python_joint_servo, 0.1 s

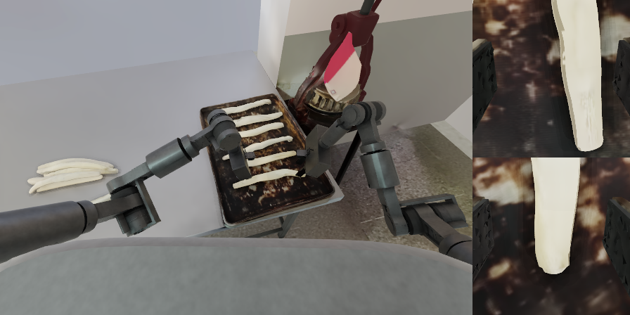R joints 141 -79 -108 -75 36 112 -59, 518 -241 116, 8 22 -97, 98 -18 5, 49. L joints -125 -107 150 -76 -25 90 11, 502 -26 121, 9 -27 -96, -97 -23 -3, 51. Torso joints 428. Base. Camera 63 -2 808, 59 2 -81, 1 -100 -1
right.servo_j([2.454, -1.377, -1.884, -1.300, 0.626, 1.949, -1.028])
right.gripper.move(0.049)
left.servo_j([-2.182, -1.864, 2.614, -1.329, -0.430, 1.577, 0.191])
left.gripper.move(0.051)
torso.move(0.428)
base.move(0.000, 0.000, 0.000)

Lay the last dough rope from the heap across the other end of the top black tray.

right.servo_j([2.467, -1.386, -1.885, -1.286, 0.636, 1.957, -1.045])
right.gripper.move(0.047)
left.servo_j([-2.203, -1.842, 2.596, -1.327, -0.478, 1.579, 0.265])
base.move(0.000, 0.000, 0.001)
